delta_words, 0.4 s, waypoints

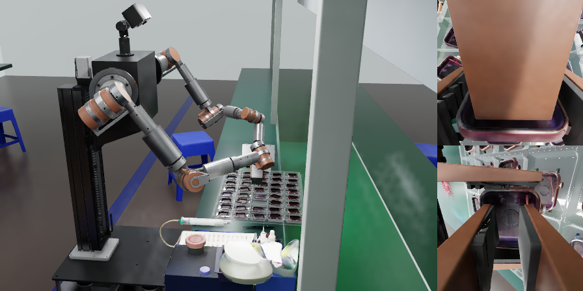R 169 778 1771, 8 71 70, -7 71 -71, 14. L 170 793 1781, -7 71 -70, -100 1 10, 46. Camera 874, 0 34 94, 100 0 0

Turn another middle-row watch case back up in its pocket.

R left 1 up 6 near 6 close 1 L right 0 close 11
